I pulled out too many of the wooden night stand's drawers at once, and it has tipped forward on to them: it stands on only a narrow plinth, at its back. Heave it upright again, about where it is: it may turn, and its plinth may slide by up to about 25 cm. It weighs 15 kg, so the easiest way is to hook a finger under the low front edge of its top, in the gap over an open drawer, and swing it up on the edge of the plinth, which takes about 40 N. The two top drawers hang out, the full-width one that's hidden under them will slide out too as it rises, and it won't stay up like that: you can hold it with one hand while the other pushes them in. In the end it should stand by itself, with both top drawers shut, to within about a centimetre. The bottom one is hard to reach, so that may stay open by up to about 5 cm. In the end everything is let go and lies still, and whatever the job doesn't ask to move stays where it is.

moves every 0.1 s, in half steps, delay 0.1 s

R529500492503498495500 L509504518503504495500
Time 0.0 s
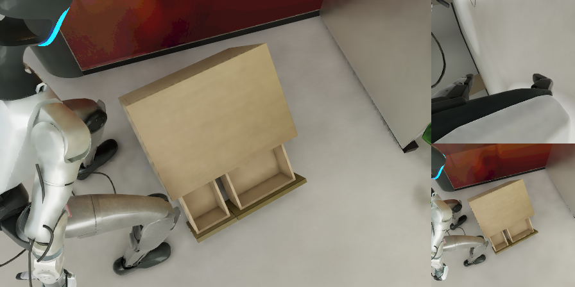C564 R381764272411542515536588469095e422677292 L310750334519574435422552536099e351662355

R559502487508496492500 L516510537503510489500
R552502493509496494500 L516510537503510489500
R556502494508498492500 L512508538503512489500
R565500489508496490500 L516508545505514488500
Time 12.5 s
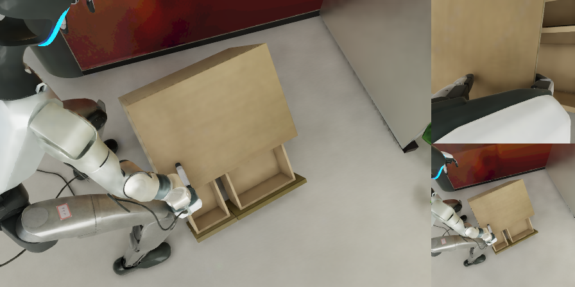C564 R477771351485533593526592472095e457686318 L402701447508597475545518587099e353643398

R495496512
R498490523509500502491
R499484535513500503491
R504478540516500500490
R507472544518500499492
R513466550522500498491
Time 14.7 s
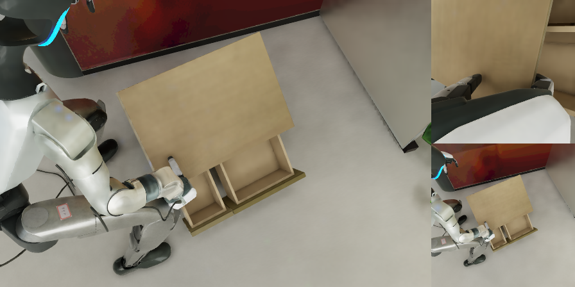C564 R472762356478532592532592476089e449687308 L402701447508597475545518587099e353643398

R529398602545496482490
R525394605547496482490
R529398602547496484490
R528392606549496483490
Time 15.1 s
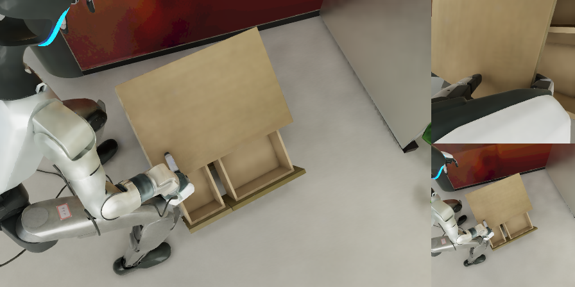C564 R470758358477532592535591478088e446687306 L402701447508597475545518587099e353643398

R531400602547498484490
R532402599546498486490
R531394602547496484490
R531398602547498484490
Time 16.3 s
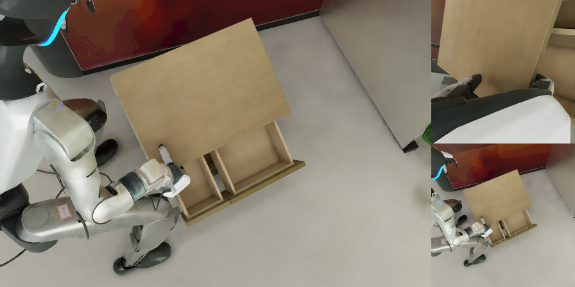C564 R467752362476529593540590482088e442687304 L402701447508597475545518587099e353643398

R531390604551498483490
R531392602551498483490
R531392602551498483490
R533398597550498485490
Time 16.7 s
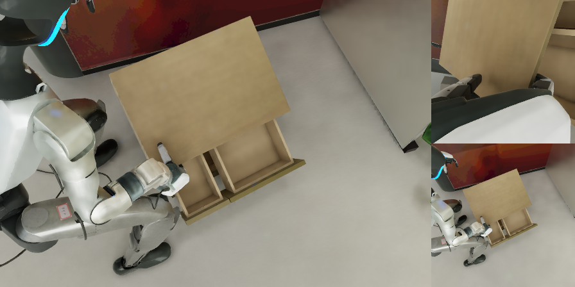C564 R466751363477528593541590483088e441687304 L402701447508597475545518587099e353643398

R535400594548498485490
R537400594548498485490
R537400594548498485490
R537402594548498485490
R537402594548498485490
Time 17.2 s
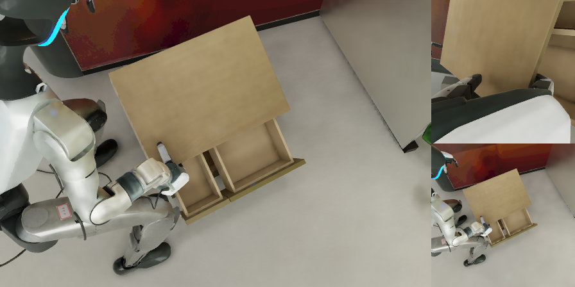C564 R466750363477528593541590483088e441687304 L402701447508597475545518587099e353643398

R537402594548498485490
R537402594548498485490
R537402594548498485490
R537402594548498485490
R537402594548498485490
R500500500500500500490
hold
R510500506
R513506501
R514500505505500497490
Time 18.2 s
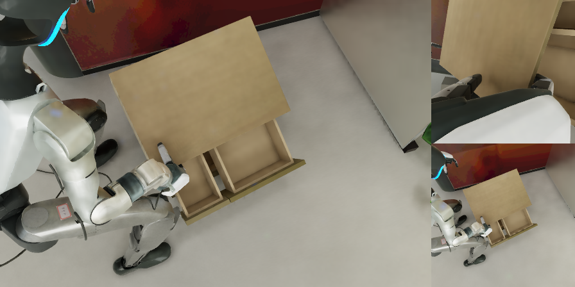C564 R467751362477528593540590483087e442687304 L402701447508597475545518587099e353643398

R511492510507500496490
R505484517510498497490
R504474524512498499485
R504474522512498499485
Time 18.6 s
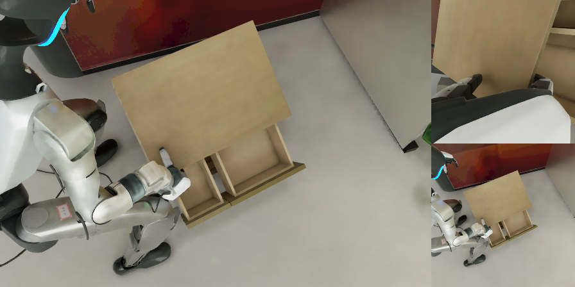C564 R467754360478531592541589480085e442687304 L402701447508597475545518587099e353643398

R504474522512498499486
R504474524512498499490
R504474522512498499490
R504474524514498498514 L514500474499512502500
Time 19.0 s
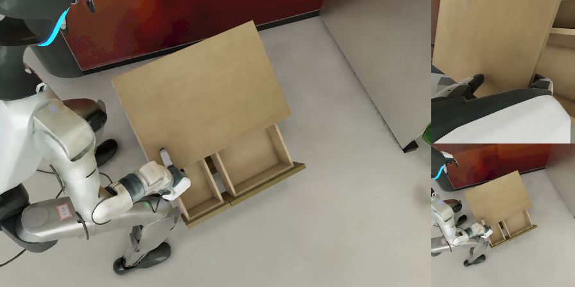C564 R467754360478531592541589480084e442687304 L402701447508597475545518587099e353643398

R504472524514498498509 L528498447499524502500
R504474524514498498500 L525500452499522502500
R504472524514498498500 L528500447497524505500
R505472526514498498500 L532502440497526505500
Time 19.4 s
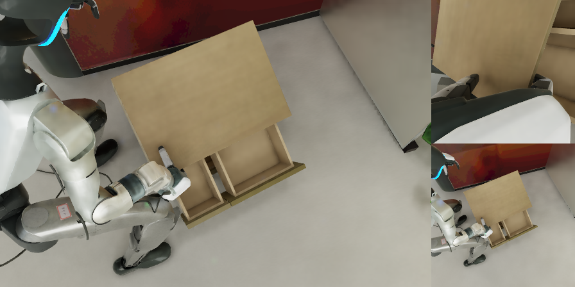C564 R467754360478531592541589480088e442687304 L406701441505596474554519582099e352642397

R505472526514498498500 L534502433498528507500
R505472526514498498500 L538502430497528505500
R505472528514498498500 L537504428498528507500
R505470528514498498500 L537506426497528505500
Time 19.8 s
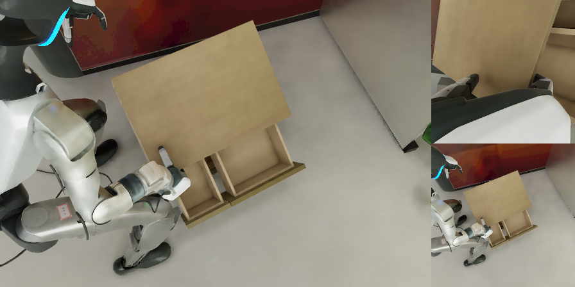C564 R467754360478531592541589480088e442687304 L412701431498596473566522572099e353642398

R505470528514498498500 L538508424497528505500
R505470528516498498500 L540512422495528505500
R506470530516498498500 L541512419495528505500
R506468530516498498500 L539518418495528505500
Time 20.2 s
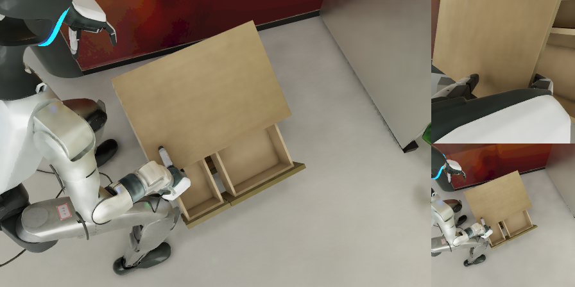C564 R467754360478531592541589480088e442687304 L419701419490596473576525560099e355644399

R506468530516498498500 L536522416495528505500
R506468530516498498500 L532524425495526505500
R506468531516496498500 L529534430496526507500
R506466531516496498500 L529544430496528507500
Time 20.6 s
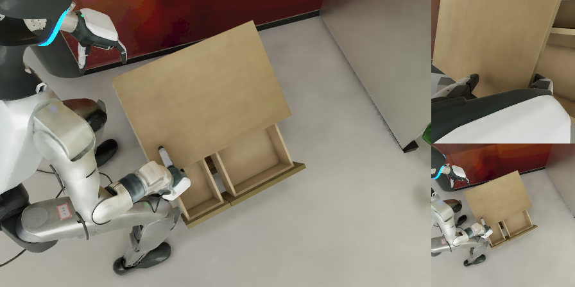C564 R467754360478531592541589480088e442687304 L426704407484595473584528547099e361649401

R506468531516498498500 L518536450497520505500
R506466531518498497500 L508538467498516507500
R507466533518498497500 L508540475499516504500
R507464533518498497500 L509546477499512502500
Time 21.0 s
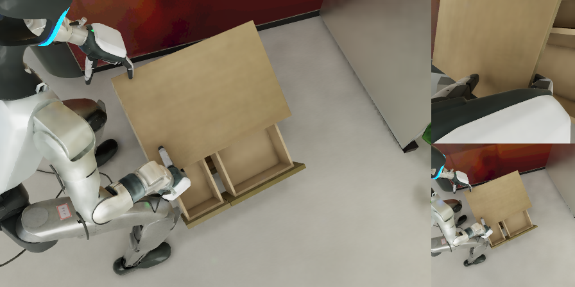C564 R467754360478531592541589480088e442687304 L429709400478594474587531538099e365653401

R507464533518498499500 L504544483498508501500
R507464535520498499500 L501538489
R507462535520498499500 L500532492
R508462537520498497500 L494526493499502502500
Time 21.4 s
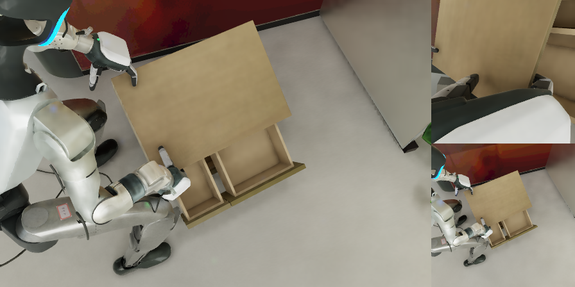C564 R467754360478531592541589480089e442687304 L430715400478594475589530534099e367655400

R500500500500500500500 L500500500500500500500
hold
R503506503 L502496491
R504506507 L504496491
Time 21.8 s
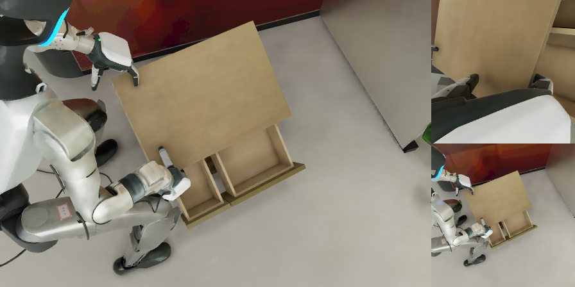C564 R467755360478532592541589479089e442687304 L431715400478595476590529533098e367655400

R506504509 L502498493
R505494513506498498500
R502490516508498500500
R505496519510498499500
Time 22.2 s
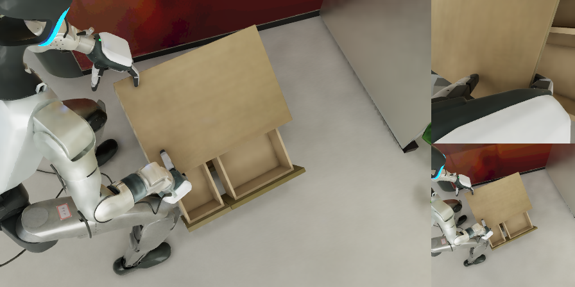C564 R468758358479535591541588476089e443687305 L431715399478594476590529533098e367655400

R509504520510498499500
R507502521510498499500
R507492525512498499500 L496502501
R506484531514498498500 L495502505
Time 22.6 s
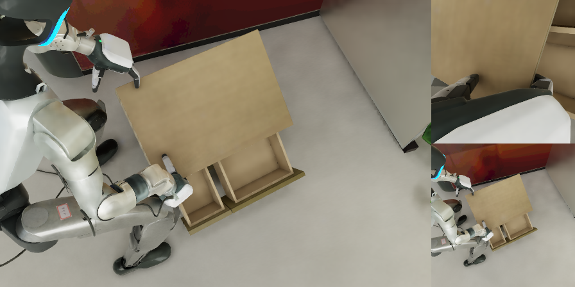C564 R469761356479537590541588474089e444687306 L432715398479594475590529532098e367656400

R504484532514498498500 L496502507
R505484534514498498500 L495504505
R505480534516498500500 L494504508
R505478534516498500500 L494502510
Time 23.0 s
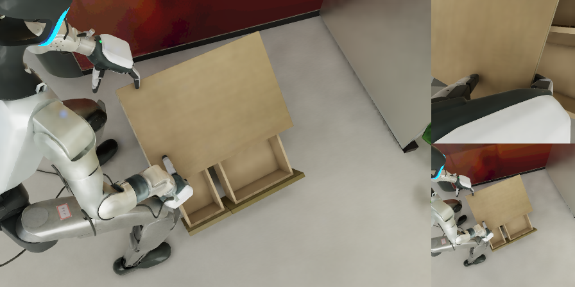C564 R469762356479537590541587473089e444687306 L432715397479594475590529532098e368656400

R505476536516498498500 L494502510
R505476536516498498500 L494502510
R506476538516498498500 L494502510
R509470541518498499500 L495486503
R509466543518498499500 L493470498500494500500
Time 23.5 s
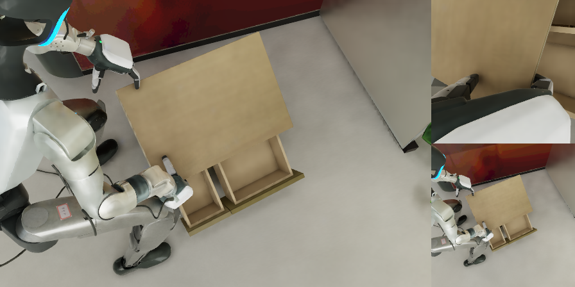C564 R469763356479537590540588474089e444687307 L432714397479594475590529532098e367655400

R510462547521498501500 L482448509501488498500
R513458550523498500500 L478434518500484494500
R512458553525498500500 L477438529500484492500
R512454555525498500500 L480450536497484490500
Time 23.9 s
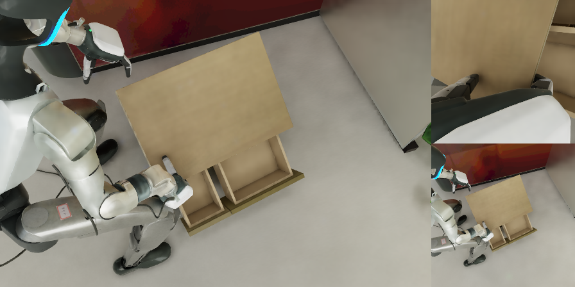C564 R469763356478538590540588473089e445687307 L426707403480595475585530543098e363652400

R515452556527498499500 L477460547497484490500
R515452556527500501500 L488468534497492490500
R515454556527500499500 L490474540499490490500
R515456556527500499500 L483480548499486490500
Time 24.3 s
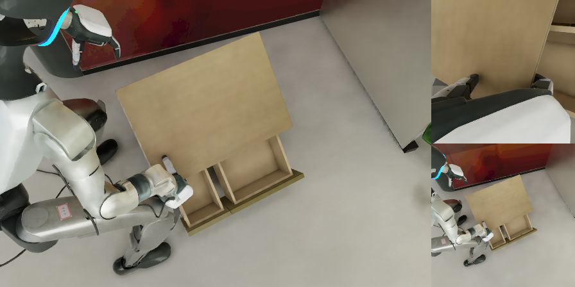C564 R469762356477537590539588473089e445687307 L420702411484595473580528553098e357646400

R515456556526498497500 L475480562501480489500
R515456556526498497500 L487480545499486490500
R515456556526498497500 L490484548501484489500
R517456556526500497500 L483490554501482489500
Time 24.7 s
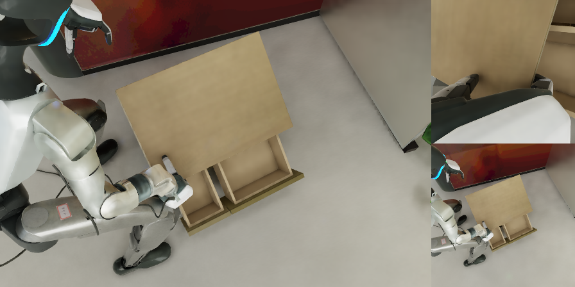C564 R469762356477537590539588473089e445687307 L415700421490596472573526564098e353642398

R515456556526500497500 L472492567501476489500
R517456556526500497500 L483492552502484491500
R517456556526498497500 L484494552502484491500
R515456556526498497500 L483498554502482491500
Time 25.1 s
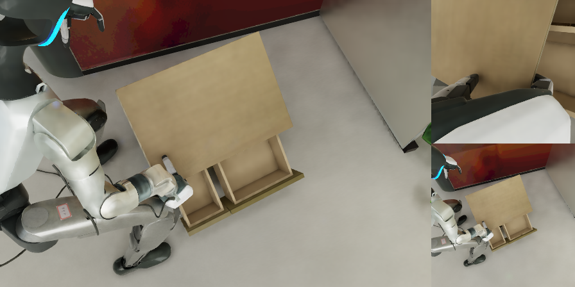C564 R469762356477537590539588473089e445687307 L409700431496596473563524574098e352642397

R514456554526498497500 L480500559501478489500
R515456556526500497500 L484500550501482489500
R515456556526500497500 L492500539502486491500
R517456556526500497500 L498498532502490491500
